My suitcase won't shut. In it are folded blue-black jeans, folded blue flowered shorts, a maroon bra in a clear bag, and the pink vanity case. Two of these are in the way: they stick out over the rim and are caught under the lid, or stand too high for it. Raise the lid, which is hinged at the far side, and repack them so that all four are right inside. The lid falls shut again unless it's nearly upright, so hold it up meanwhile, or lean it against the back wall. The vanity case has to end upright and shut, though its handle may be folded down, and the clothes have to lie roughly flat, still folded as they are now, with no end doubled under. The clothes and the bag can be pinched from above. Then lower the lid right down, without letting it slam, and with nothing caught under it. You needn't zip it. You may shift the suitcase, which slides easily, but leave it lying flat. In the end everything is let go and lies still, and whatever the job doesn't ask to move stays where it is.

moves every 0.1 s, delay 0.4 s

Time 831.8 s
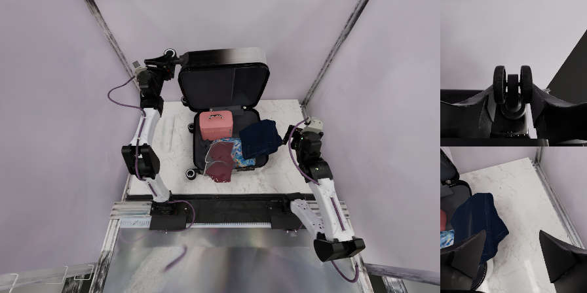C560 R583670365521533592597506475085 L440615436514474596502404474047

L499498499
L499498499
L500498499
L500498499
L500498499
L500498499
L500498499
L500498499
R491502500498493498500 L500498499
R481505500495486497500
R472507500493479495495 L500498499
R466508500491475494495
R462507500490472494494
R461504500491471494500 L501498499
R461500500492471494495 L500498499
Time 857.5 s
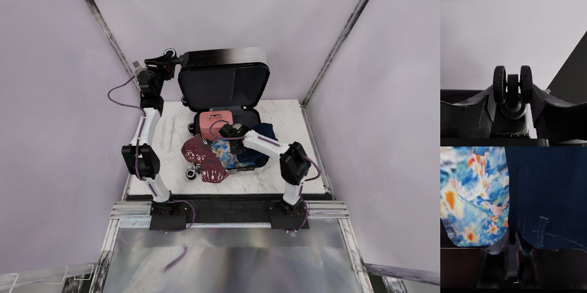C560 R515715365502592539599495509009 L440615436514474596502404474047

R463506498491497535491
R462505499492496534491
R462504499493495532491
R466500500496495527491
R467499500497494524491
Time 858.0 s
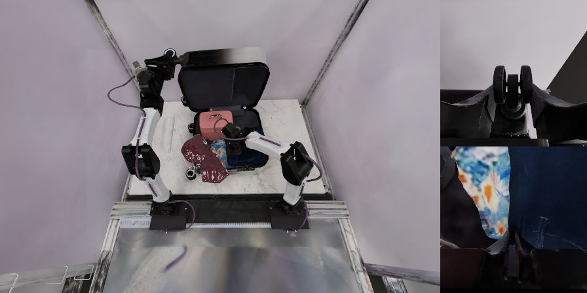C560 R504719364473591530596527506009 L440615436514474596502404474047

R470499500498494522491
R472501501498494520491
R476501502499494517491
R478503503499494516491
R479505503500494516491
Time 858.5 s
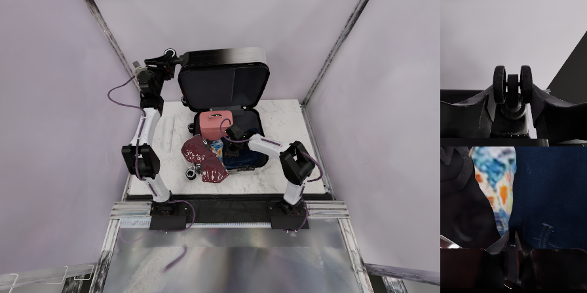C560 R498721363455586524589546503009 L440615436514474596502404474047

R479508503500494516491
R479509504500494516491
R480506504500494515491
R482504504500494513491
R484502505501494512491
